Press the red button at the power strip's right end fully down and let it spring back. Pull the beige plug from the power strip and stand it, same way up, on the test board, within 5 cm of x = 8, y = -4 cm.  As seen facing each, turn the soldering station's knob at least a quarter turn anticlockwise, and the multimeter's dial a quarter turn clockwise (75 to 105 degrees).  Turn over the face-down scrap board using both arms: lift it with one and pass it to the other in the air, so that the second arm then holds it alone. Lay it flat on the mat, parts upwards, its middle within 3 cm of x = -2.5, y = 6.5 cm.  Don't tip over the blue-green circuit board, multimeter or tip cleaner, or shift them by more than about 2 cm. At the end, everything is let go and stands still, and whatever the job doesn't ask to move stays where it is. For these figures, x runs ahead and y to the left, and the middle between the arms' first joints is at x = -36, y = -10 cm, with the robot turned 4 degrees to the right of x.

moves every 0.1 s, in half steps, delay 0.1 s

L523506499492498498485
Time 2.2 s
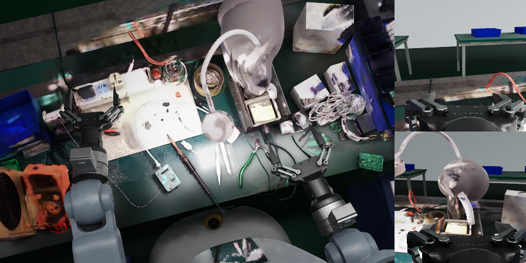C579 R550737300465523591593499536103e601689149 L434744332492530595600503507104e456736171

L548512496484498497485
L572506499480498496463e494504517
L572504497478496497471e489506524
L572502499480498498481
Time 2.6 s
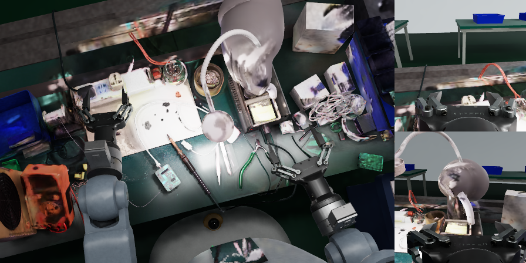C579 R550737300465523591593499536103e601689149 L443748331490542590599501510076e454736174

L572504499482498496468
L569514494475500501472e314454595
L579514494476500499480e383466610
L566504498481498502470
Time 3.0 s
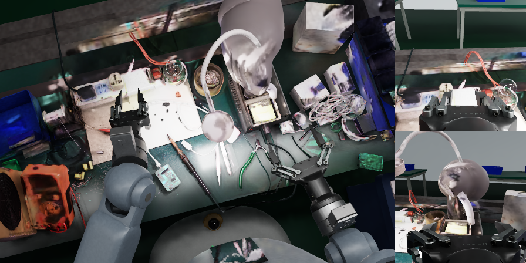C579 R550737300465523591593499536103e601689149 L457751329490557582599499513040e430732187

L560504498484500501474
L549504500486500497482e487492569
L532502503490498500494
L524506501492498500500
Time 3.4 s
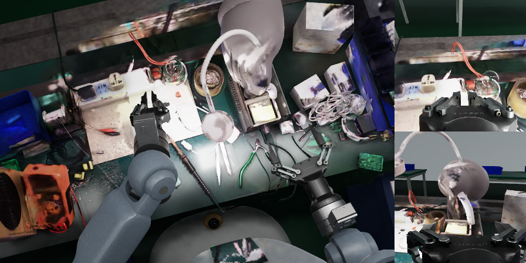C579 R550737300465523591593499536103e601689149 L468752329489566574599500514013e424730203

L527506500494500499487e496494536
L518504500494500501488e484486537
L512502503496500501494
L510502502496498499500
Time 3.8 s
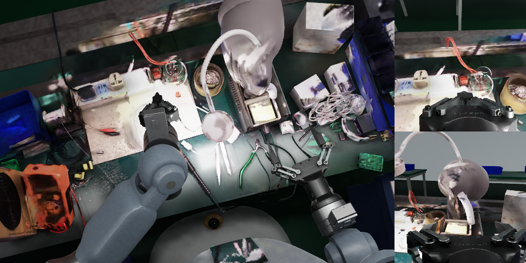C579 R550737300465523591593499536103e601689149 L473753328490570571599500515000e424729210

L515506499494498499500e487486532
L515504499e477478540
L503500503497500503500
hold
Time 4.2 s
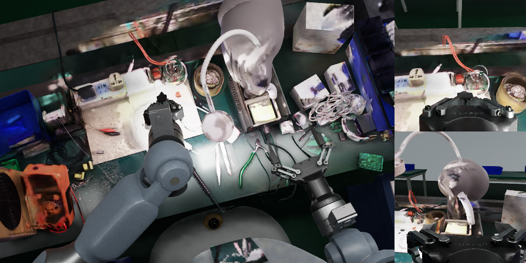C579 R550737300465523591593499536103e601689149 L476754328489572569599499516000e422727215

Le492492510
Le488492508
L496500501
hold
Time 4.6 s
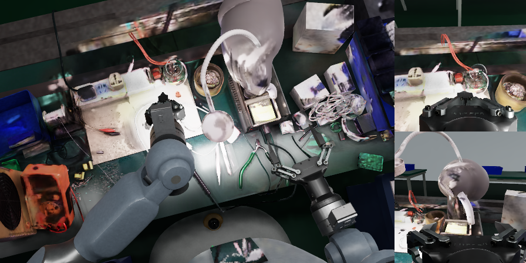C579 R550737300465523591593499536103e601689149 L477754328490572568599500515000e421726217

hold
L492510521
L485518542
L479524559e474470544
L481524559e471464549
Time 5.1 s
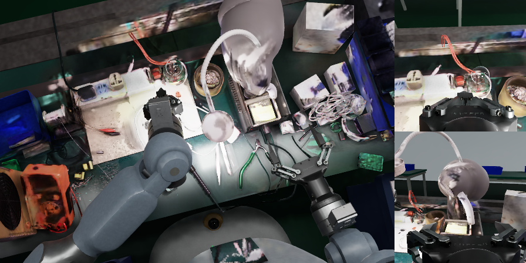C579 R550737300465523591593499536103e601689149 L475756333490573568599500515000e421725220

L479520551
L486522538
L489520530e482474529
L495516523e477468530
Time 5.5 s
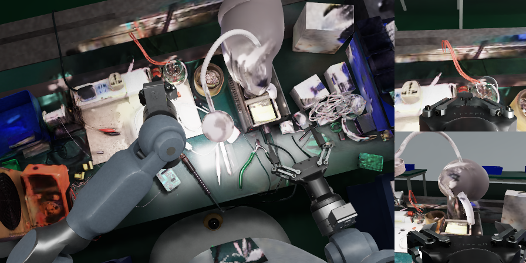C579 R550737300465523591593499536103e601689149 L472761342489573568599500516000e417720226

L490514516
L496518507
L500516502
L500514500e485482511
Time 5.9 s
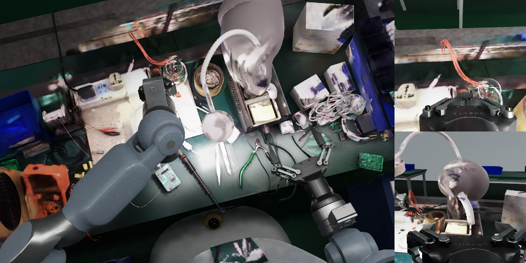C579 R550737300465523591593499536103e601689149 L471763345489572568599500516000e415716230

L502516498e483478513
L498508502
L500510500
L500514498
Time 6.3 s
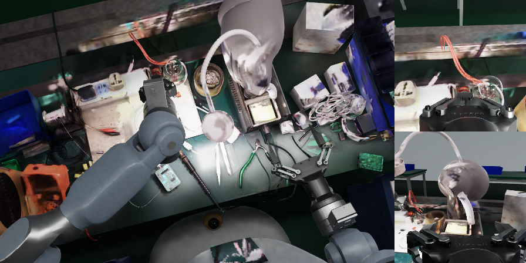C579 R550737300465523591593499536103e601689149 L471766345489572568599500516000e413714232

L500514498
L501512496e493490505
L501508496e493490505
L501508496
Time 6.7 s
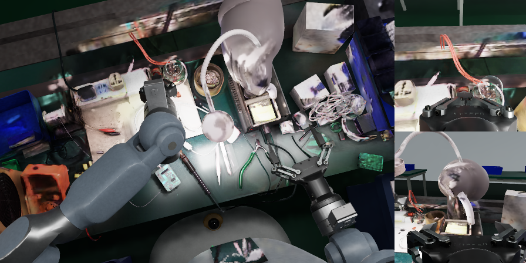C579 R550737300465523591593499536103e601689149 L471766346489572569599500516000e413714232

L501508496
L501508496
L501506496
L501506496
L501506496
L501486488
L501464478
L478454471500496498518
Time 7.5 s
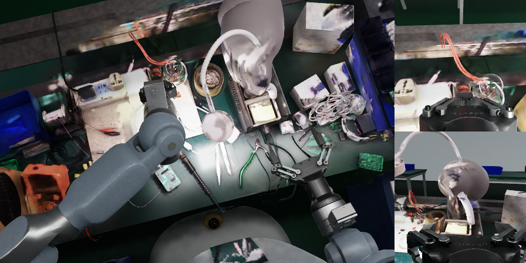C579 R550737300465523591593499536103e601689149 L471766344489573567599501516000e412713232

L457452472502492498518
L456466476500492500515
L457478481500494498528e465474480
L443486480500492498524e460470475
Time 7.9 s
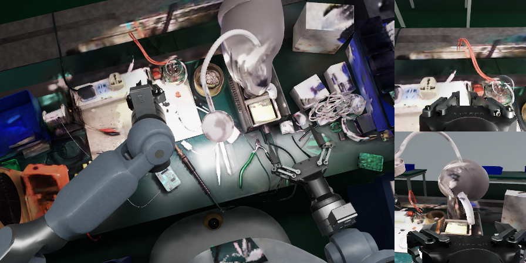C579 R550737300465523591593499536103e601689149 L463760338486574566598500520020e406710227

L434488482500490500517
L443496490500490498520
L446504497498492498516
L461506500498494500511
